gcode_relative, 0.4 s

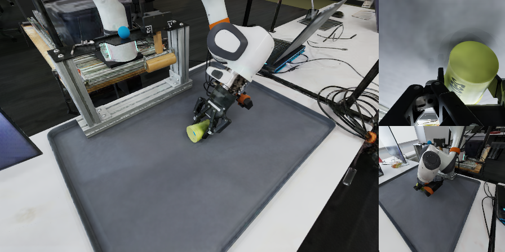R 632 -54 29, -7 -61 -79, 99 -10 -2, 55. Camera 920 -361 487, -52 47 -72, 66 75 1

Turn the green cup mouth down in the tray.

G91 G1 X-1.9 Y2.4 Z19.3 A15.6 B-1.4 C-0.2 S14.8
